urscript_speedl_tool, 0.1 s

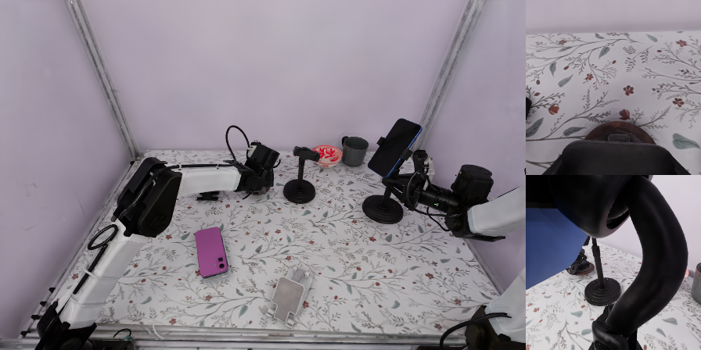R 334 496 560, -74 9 67, 67 6 74, 16. L -34 592 711, -2 56 83, 100 4 0, 68. Camera 668, -1 64 77, 100 2 0

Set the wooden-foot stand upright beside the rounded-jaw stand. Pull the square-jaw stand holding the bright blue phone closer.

speedl(in_tool([-0.006, -0.166, 0.159, 0.63, 0.00, -0.01]), a=5) # right
rq_move(255) # right
speedl(in_tool([-0.080, -0.016, 0.053, 0.00, 0.00, 0.00]), a=5) # left
rq_move(112) # left
